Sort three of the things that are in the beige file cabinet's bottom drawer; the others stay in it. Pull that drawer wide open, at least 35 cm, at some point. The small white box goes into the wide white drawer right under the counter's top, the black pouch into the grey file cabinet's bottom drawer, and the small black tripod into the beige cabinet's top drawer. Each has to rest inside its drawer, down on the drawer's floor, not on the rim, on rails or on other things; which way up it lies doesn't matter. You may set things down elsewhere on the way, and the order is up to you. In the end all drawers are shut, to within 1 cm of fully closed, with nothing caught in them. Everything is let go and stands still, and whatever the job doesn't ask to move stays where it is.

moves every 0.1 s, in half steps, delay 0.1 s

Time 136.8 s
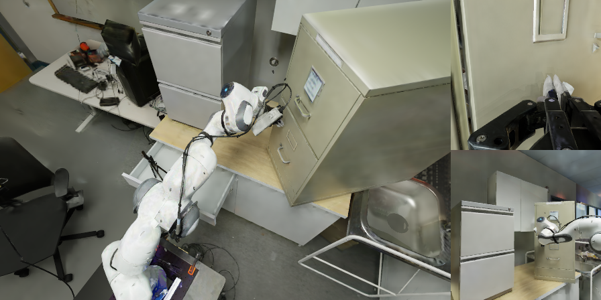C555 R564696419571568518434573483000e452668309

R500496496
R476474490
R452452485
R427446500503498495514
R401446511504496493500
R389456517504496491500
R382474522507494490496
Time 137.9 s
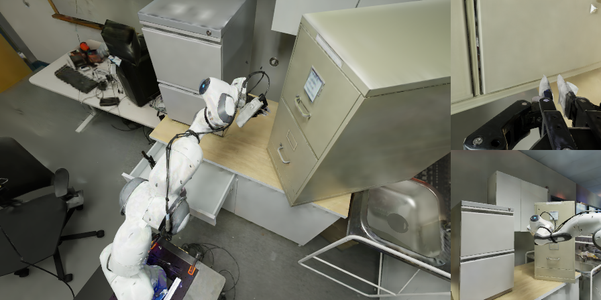C555 R547687431576560526443580482009e444662308

R404498504510496489506
R395496510511494487500
R409498500509496491500
R404498500509494491505
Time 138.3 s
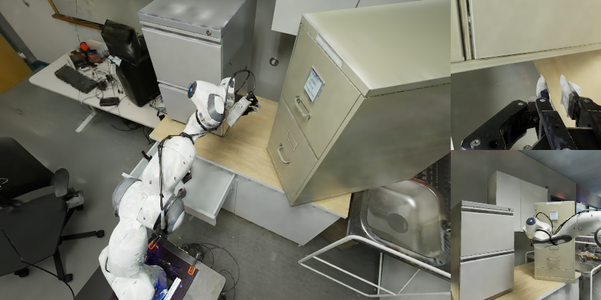C555 R537688437578554531449584482015e441660307

R404496500512494488505
R395498504513492487500
R411500494511494492500
R407500494511494492506
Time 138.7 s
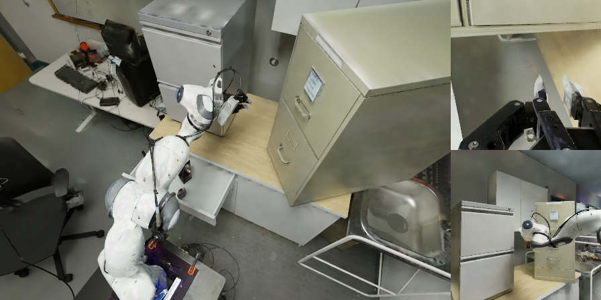C555 R526688443580547538455588484020e437658307

R407498494512492490506
R397498501513490487505
R413500491512494490500
R409502491512492490506
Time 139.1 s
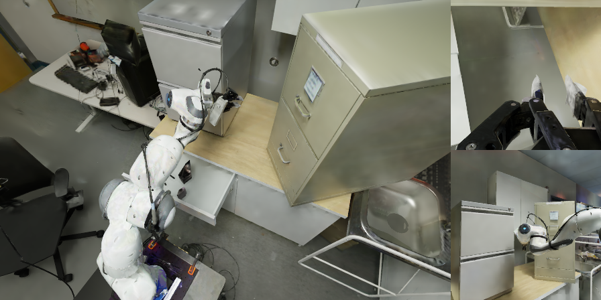C555 R516688449580541544462591485026e434657306

R406498492512490490506
R397498496514488489500
R415500487512492493500
R412500488512490493505
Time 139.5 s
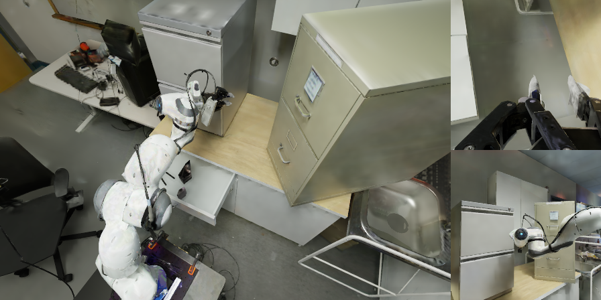C555 R505688454580533551469594487032e431656306

R410500489513490491505
R398500494514486489500
R416500485511490492500
R411500485512488493506
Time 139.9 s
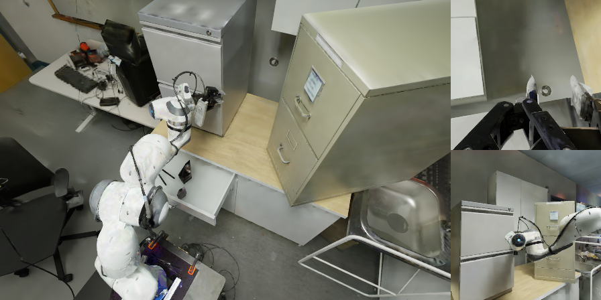C555 R496688458579525556476597490037e429655307

R386502500515482492506
R361502512516478490505
R369506512512480495500
R363504515512478493506
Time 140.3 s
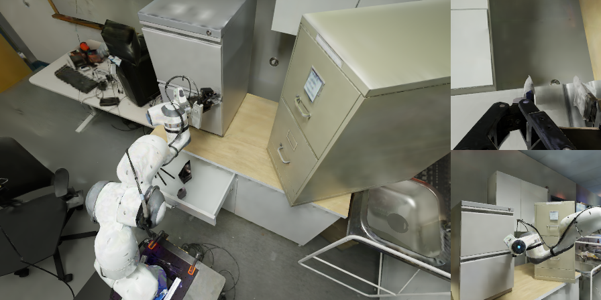C555 R488688460577517561483598494043e427654306

R383502507515482492506
R397504501516482490505
R427506491512490493500
R422506491512490493506
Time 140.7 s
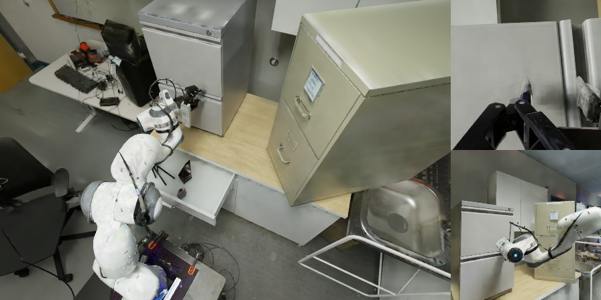C555 R472688466570509571490599497049e424654307

R416506494516488490506
R402506499519484489505
R421508492515488492500
R419506493515486492507
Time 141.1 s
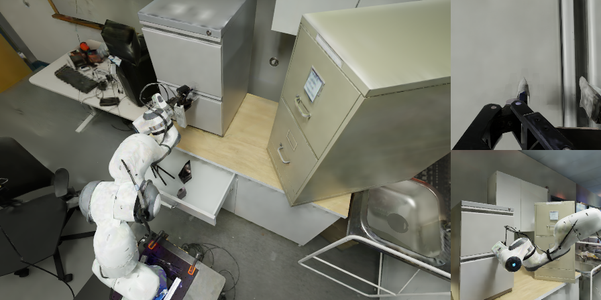C555 R461689470564500576496600502055e422655309

R414504493516484490507
R403504497519480489505
R422504491514486494500
R418506491516484495506
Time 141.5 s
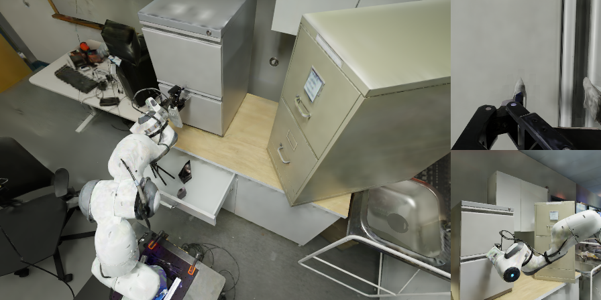C555 R450689474557492582503600508062e421656311

R418502491517484493506
R418502491518482491506
R423504489515484492500
R444504483511488496500
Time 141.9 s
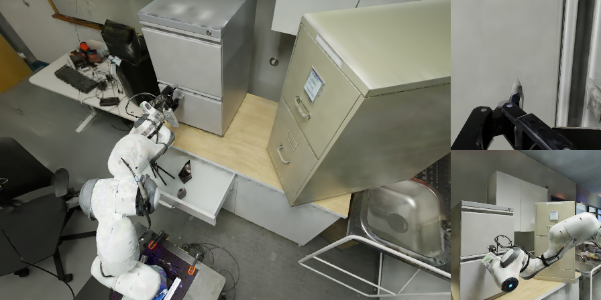C555 R440690477549483585508599515068e420657313

R452500481510490498500
R457498479511490501500e481488484
R458496477511490501500e479486483
R460498478509492500500
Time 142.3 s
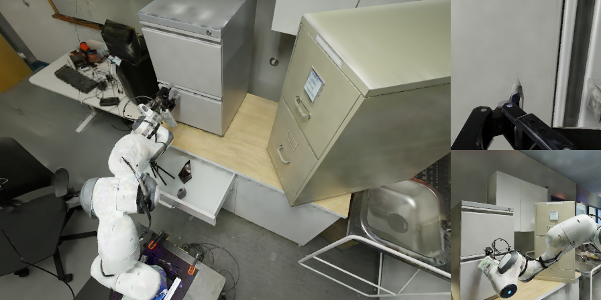C555 R434691479545479587511598518068e419658315

R465498476509492500500
R469498476509492500500
R472498475508492502500
R475498474508494502500
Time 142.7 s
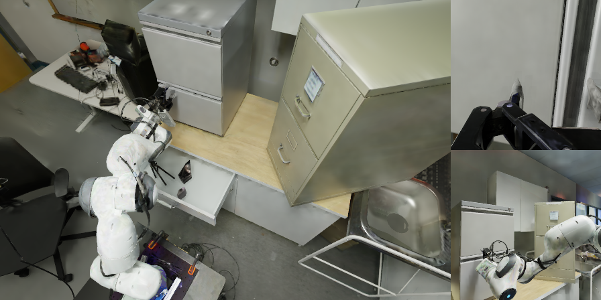C555 R429691480541476588512597521068e418659316

R477498473508494502500
R480498472505496503500
R486498471504496504500
R490496471504498504500
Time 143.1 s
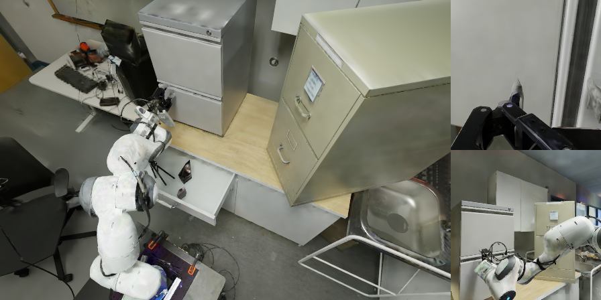C555 R427691480539474588513597522068e418659316

R491494469504498504500
R491496469504498504500
R490498471
R492502471
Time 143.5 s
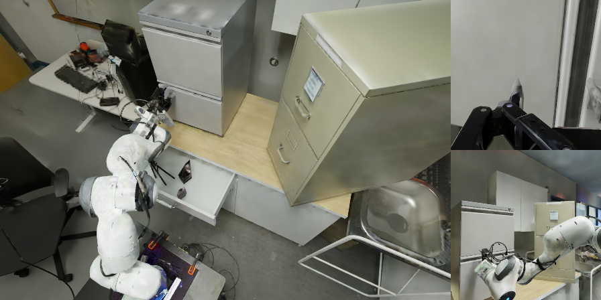C555 R427690480540473588512596524068e417659316

R494504477
R497508483
R500508491
R504508497
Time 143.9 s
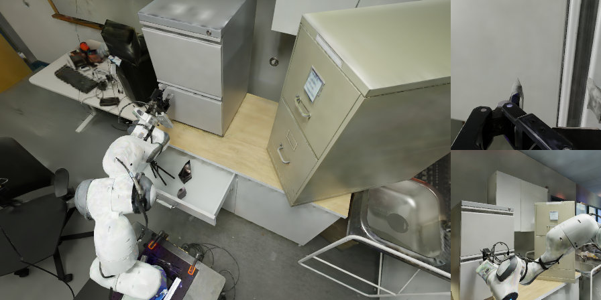C555 R426690477539473588511596525068e417657313

R505506503
R506504505
R506502505
R504500506
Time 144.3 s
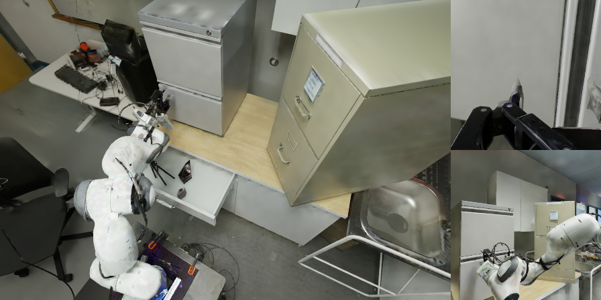C555 R426691476539473588511596525068e416657313

R501500507
R499500506
R499500506
R499500506
R499500506
R499500506
R499502506
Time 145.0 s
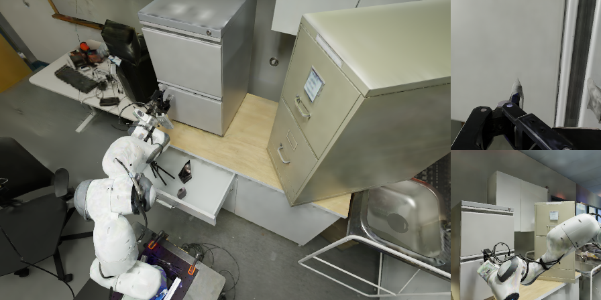C555 R426690476539473588511596525068e417657313

R499502506
R497504505
R497504505
R498504504
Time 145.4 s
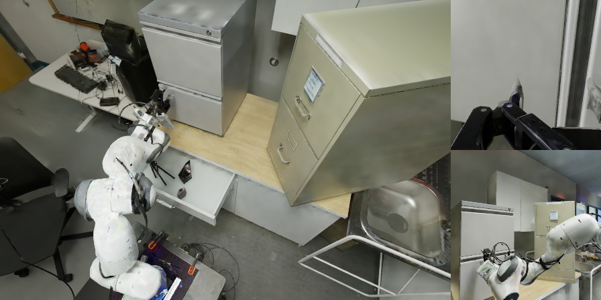C555 R426690476539473588511596525068e417657313

hold
hold
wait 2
R507492517498498499500
R511488532498496499500
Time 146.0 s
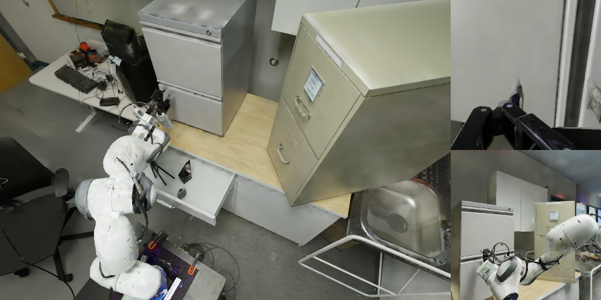C555 R426691477539473588510596525068e417658314

R513486533
R513490537
R513496537
R507500530
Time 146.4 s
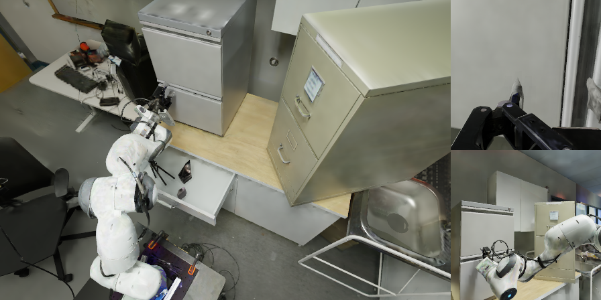C555 R428689481539474588509596525068e418659316

R506502529
R505500527
R506498525
R505496522
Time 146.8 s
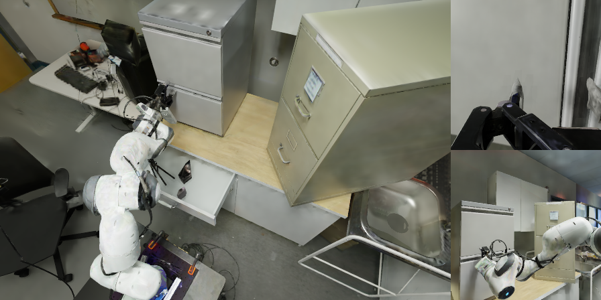C555 R430689484539474588509596525068e419661318

R505494522e488510514
R505494522e487510513
R503492521
R497494516
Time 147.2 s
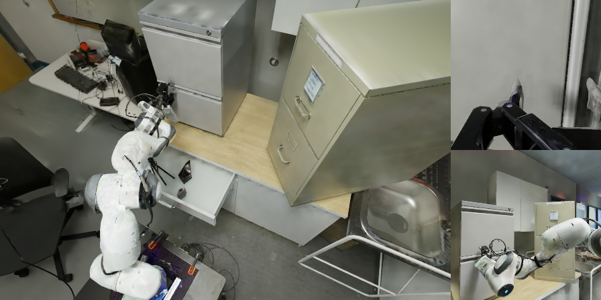C555 R431688487538474589510597524068e419662320

R494498513
R494500508
R493500505
R493500505
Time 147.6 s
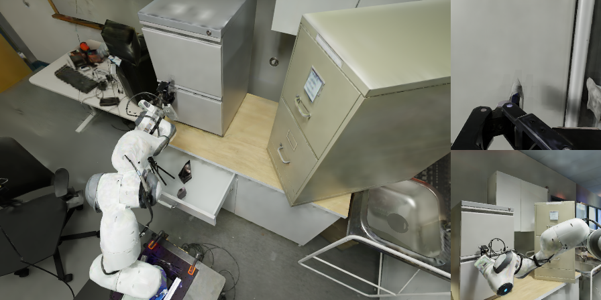C555 R431687488538474589510596524068e418663321

R496500504
R496500504
R496500504
R496500503
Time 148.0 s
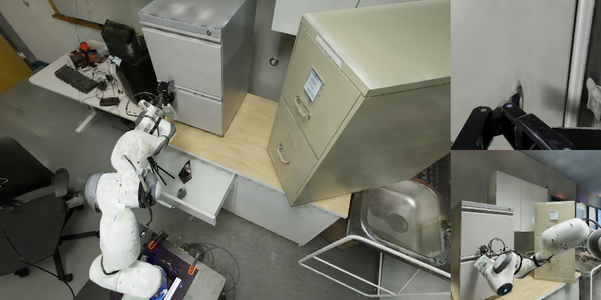C555 R431688488538474589510596524068e418663321

R498500504
hold
hold
hold
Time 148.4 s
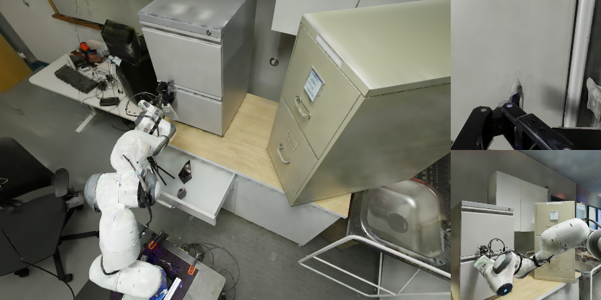C555 R431688488538474589511596524068e418663321

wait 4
R496492498504498500500
R496484494508498497500
R495478493513498497500
R495474488516498495500
R495472487521500495500
R496474485524500492500
